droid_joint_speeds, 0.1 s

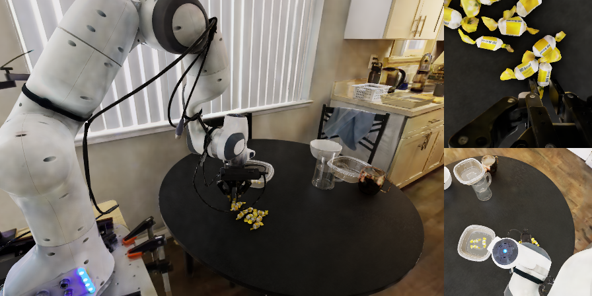R joints -3 37 12 -125 -21 161 -31, 529 98 16, 0 -1 -100, -85 53 -1, 19. Camera 51 -508 583, 52 75 -41, 82 -57 1

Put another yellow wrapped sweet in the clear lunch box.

[-0.08, -0.28, 0.12, -0.08, 0.14, -0.22, 0.15, 1.00]
